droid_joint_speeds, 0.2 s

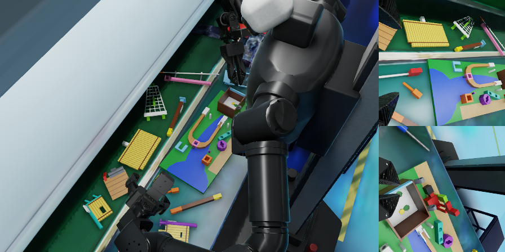R joints -43 -66 76 -84 -9 -50 74, 214 -246 108, -49 49 -72, 60 79 12, 12. L joints 49 58 29 -104 3 -34 -56, 275 330 165, 24 -68 -69, -91 9 -41, 91. Camera -68 731 1265, 26 -50 -83, -89 -46 0

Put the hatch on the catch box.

[0.18, -0.23, 0.01, 0.06, -0.40, 0.03, -0.21, 0.87, -0.34, 0.17, -0.22, 0.20, -0.56, -0.43, 0.31, 0.01]
